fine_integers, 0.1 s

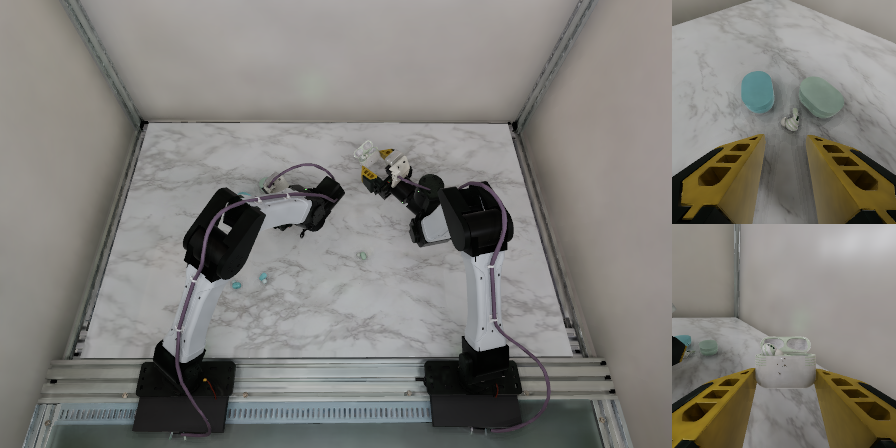R 510 -108 116, 74 67 8, 65 -73 20, 58. L 429 149 31, 56 59 -58, 72 -69 0, 40. Camera -164 1 956, 50 -1 -86, -1 -100 1
51019,-10802,11557,-16990,-8614,-19793,5811,42930,14897,3125,-23044,-9880,-11946,4028

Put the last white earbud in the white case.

51025,-10800,11568,-16987,-8614,-19796,4734,42840,15086,3496,-22614,-9634,-12341,4122
